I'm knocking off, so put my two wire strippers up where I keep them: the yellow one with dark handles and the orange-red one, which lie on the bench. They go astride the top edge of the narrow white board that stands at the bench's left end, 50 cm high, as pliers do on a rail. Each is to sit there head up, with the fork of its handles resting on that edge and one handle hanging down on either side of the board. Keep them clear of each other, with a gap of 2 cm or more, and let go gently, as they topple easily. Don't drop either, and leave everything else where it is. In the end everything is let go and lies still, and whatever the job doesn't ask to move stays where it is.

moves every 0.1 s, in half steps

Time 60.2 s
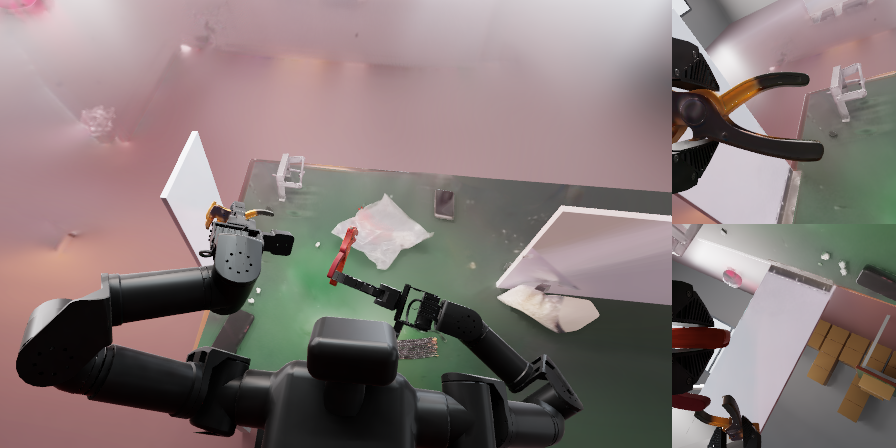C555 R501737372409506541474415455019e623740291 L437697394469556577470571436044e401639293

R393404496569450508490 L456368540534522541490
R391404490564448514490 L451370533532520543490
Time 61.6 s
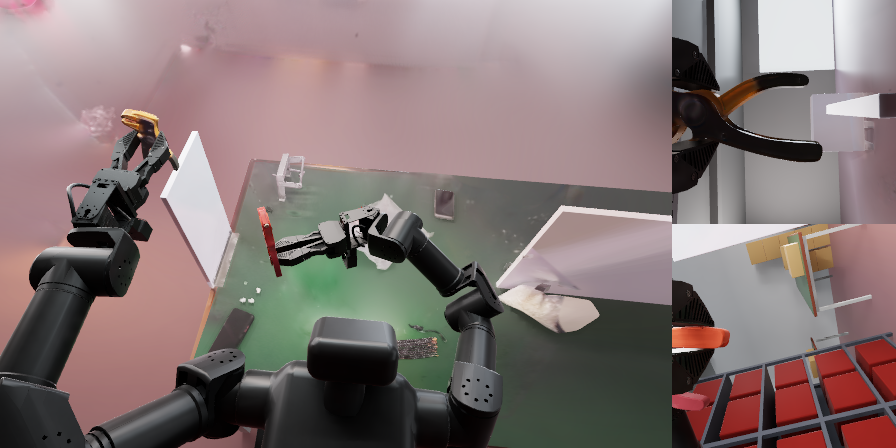C555 R464704366406500467532476409019e587724342 L402645408511501599401497511044e405642257

R498496496 L492500503
R498496498 L502496500
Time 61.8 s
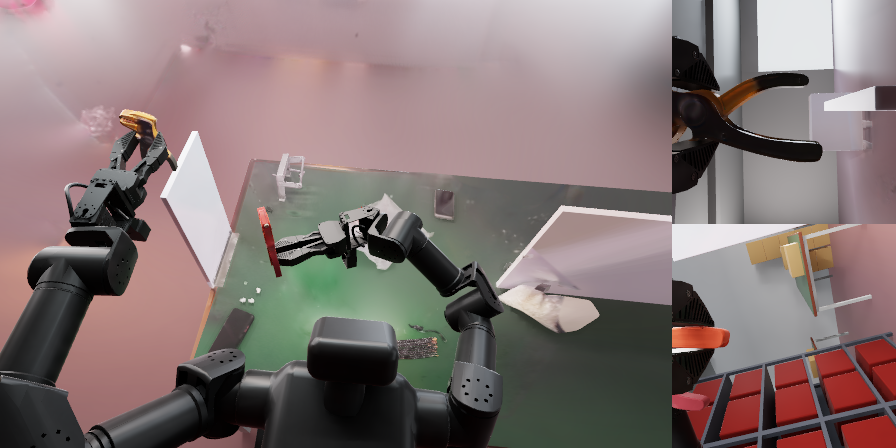C555 R464704366406500466532476409019e587724342 L401646408510501599401497510044e404642258

L502496500
L504496500
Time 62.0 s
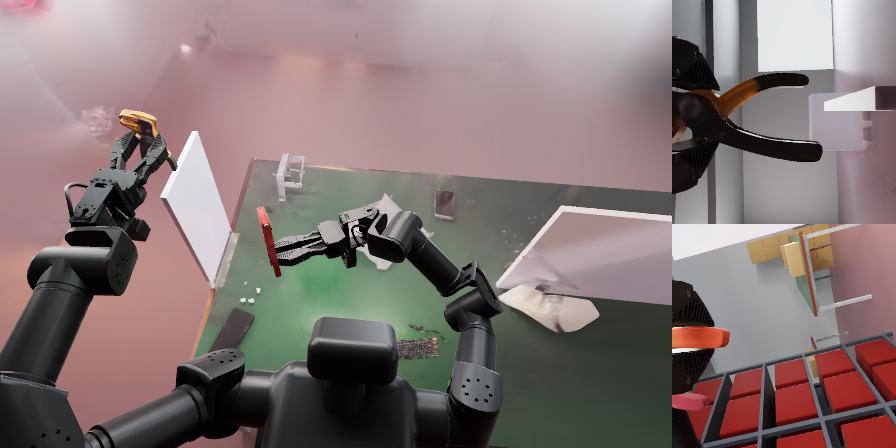C555 R463704366406500466533476409019e587724342 L401646408510501599401497510044e404642258

L502496500
hold
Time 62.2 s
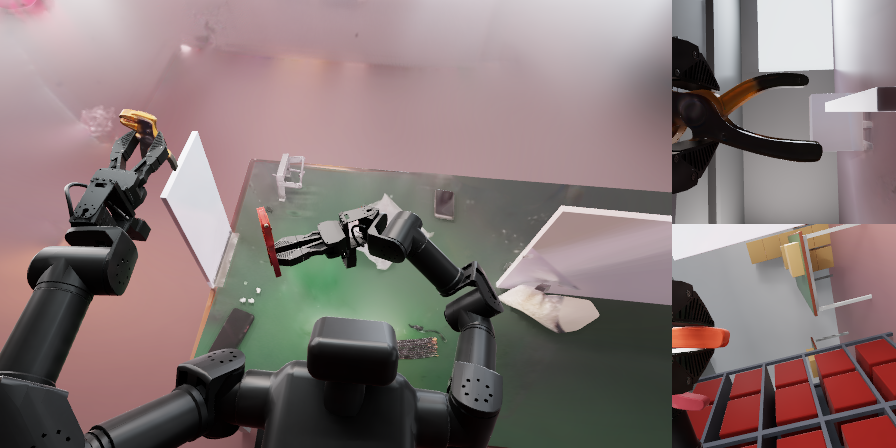C555 R463704366406500466533476409019e587724342 L401645408511501599401497511044e405642258

hold
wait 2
L508510517
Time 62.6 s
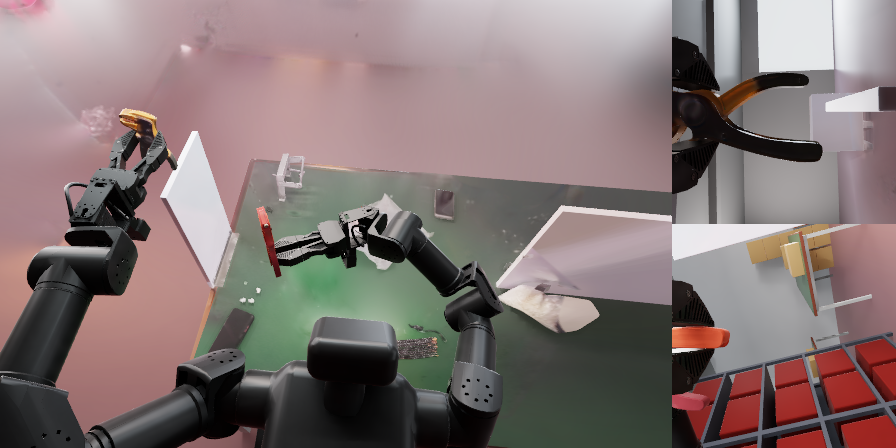C555 R463704366406500466533476409019e587724342 L401645408510501599401497510044e404642259

L513520535500504500490
L514552541
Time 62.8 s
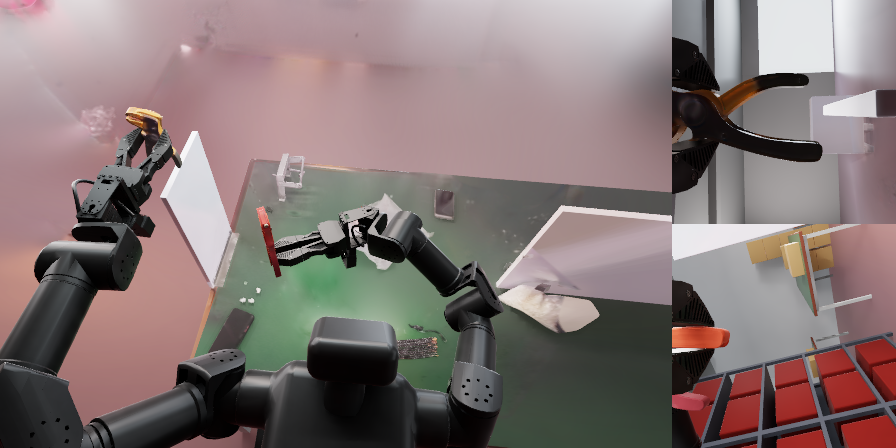C555 R463704366406500466533476409019e587724342 L403647412512500599401497512044e402642262

L510574539
L507586527
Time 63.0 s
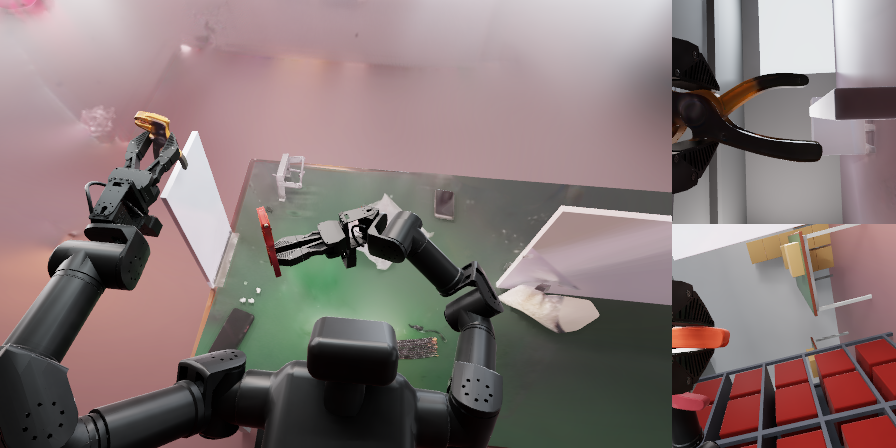C555 R463704366406500466533476409019e587724342 L404655416512500599401496512044e400643266

L504580516
L499558506
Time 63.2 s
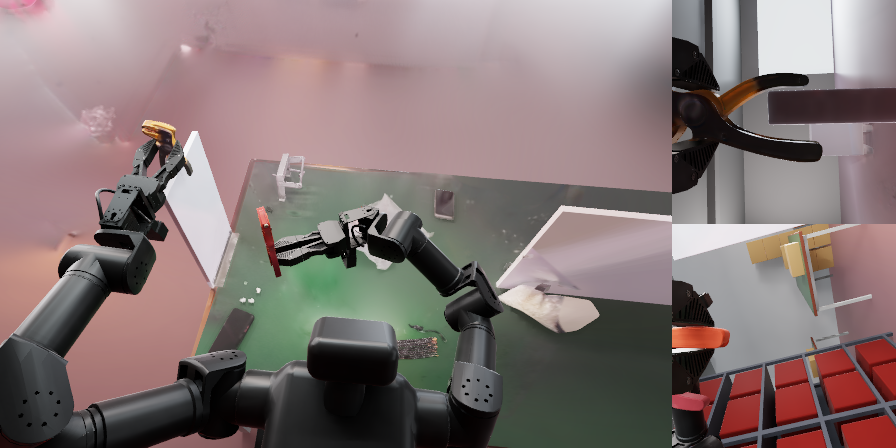C555 R463704366406500466533476409019e587724342 L404662417513500599401497513044e397644268

L500546502
L498526500
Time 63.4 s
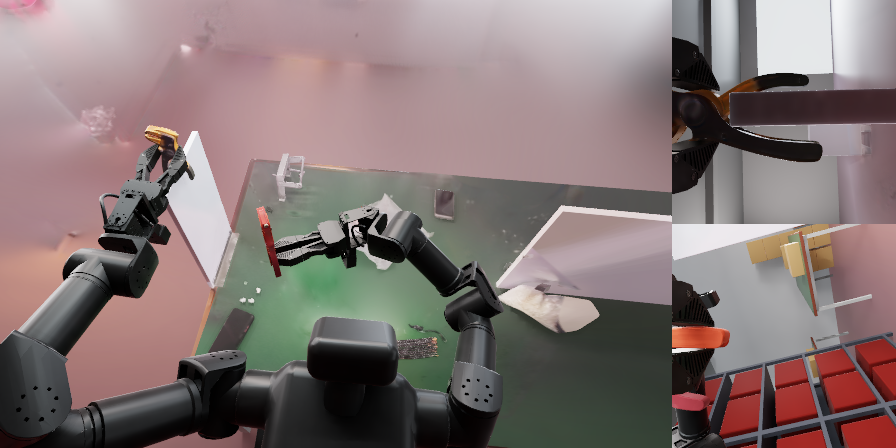C555 R463704366406500466533476409019e587724342 L404665417512501599401497513044e396645268

L500520500
L498510500
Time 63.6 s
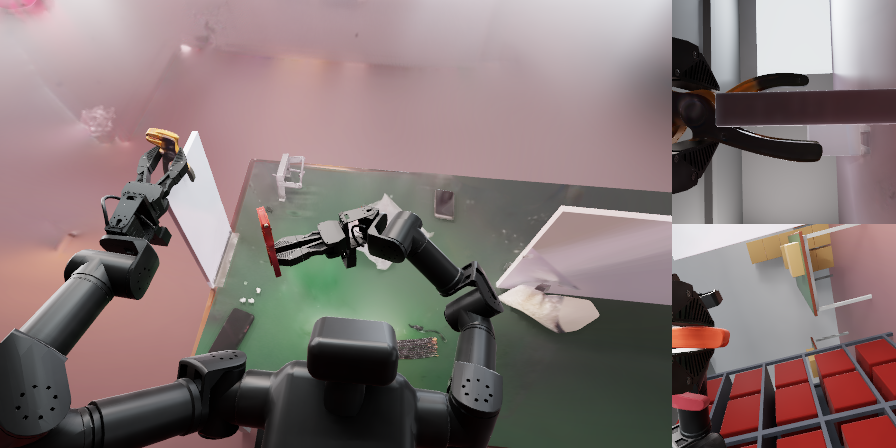C555 R463704366406500466533476409019e587724342 L404666417512501599401497512044e396645269

L500506500
hold
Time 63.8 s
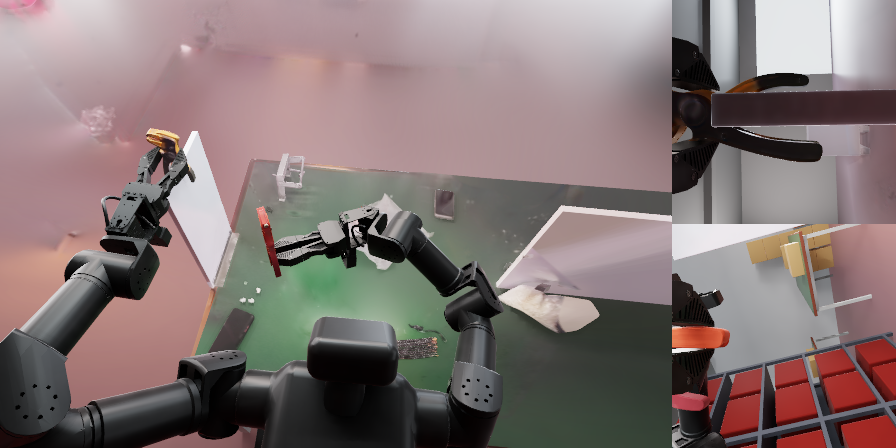C555 R463704366406500466533476409019e587724342 L404667417512501599401497512044e396645269

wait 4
L500508500
L500512500502500498490
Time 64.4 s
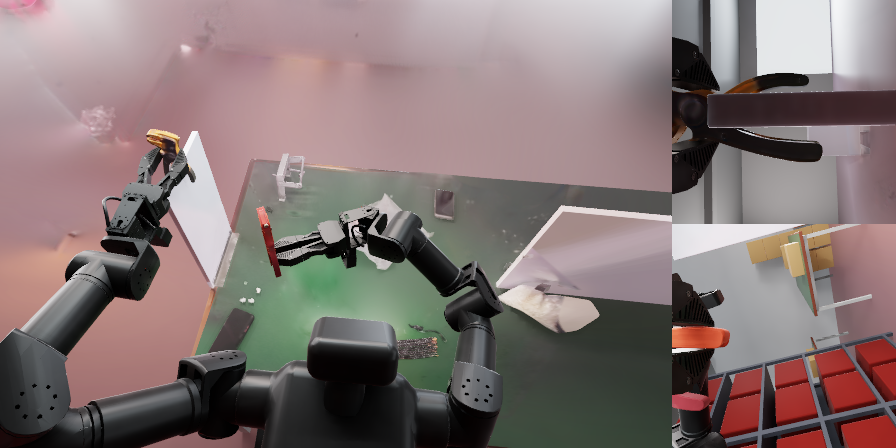C555 R463704366406500466533476409019e587724342 L404667417512500599401497512044e395646269

L498514500
L498512498
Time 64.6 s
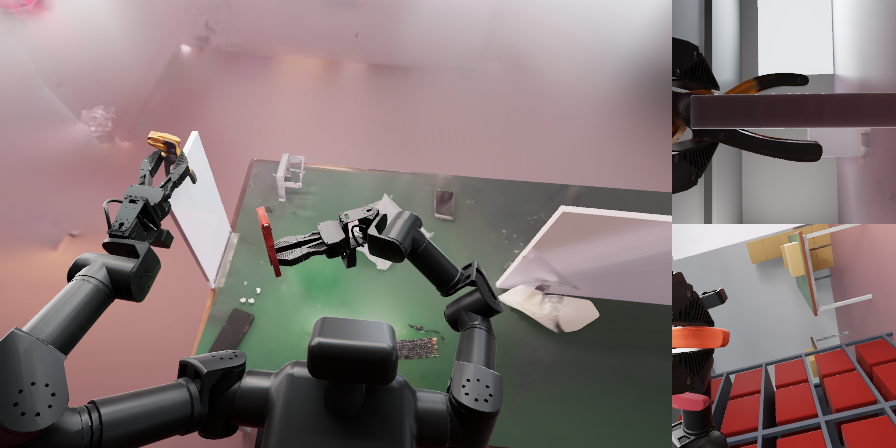C555 R463704366406500466533476409019e587724342 L404669417512500599401498512044e395646269

L500510498
L500510500
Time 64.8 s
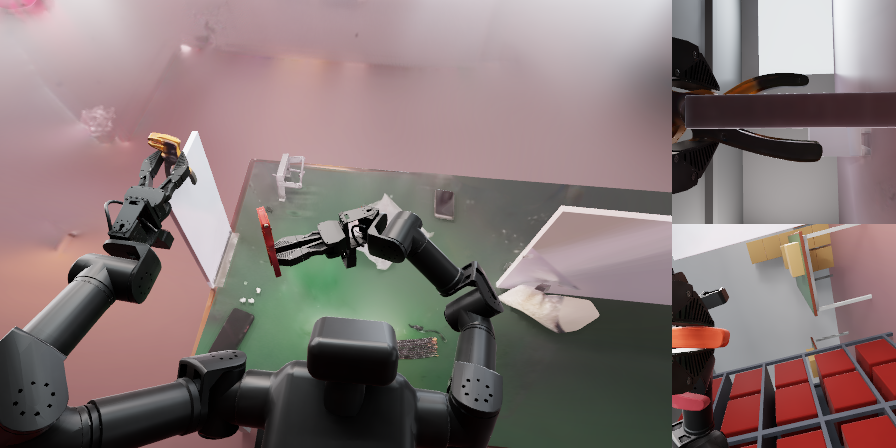C555 R463704366406500466533476409019e587724342 L404669417513500599401498513044e394647269

L500512500
L498514500
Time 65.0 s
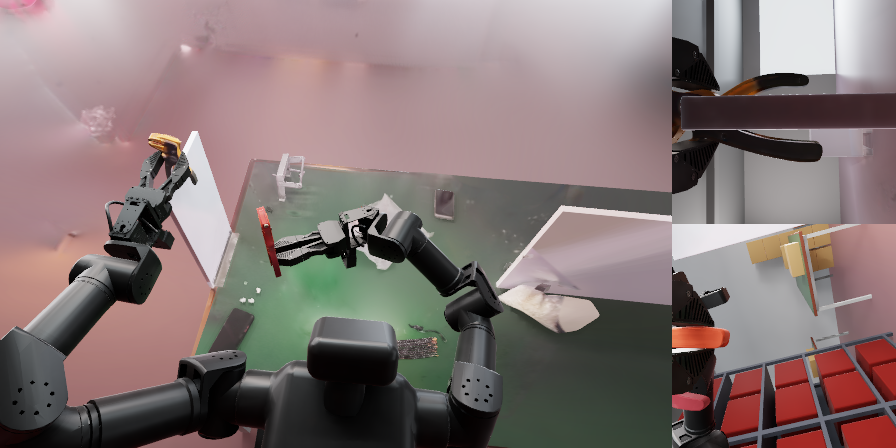C555 R463704366406500466533476409019e587724342 L404670417513499599401498513044e394647270

L498516500
L498518500
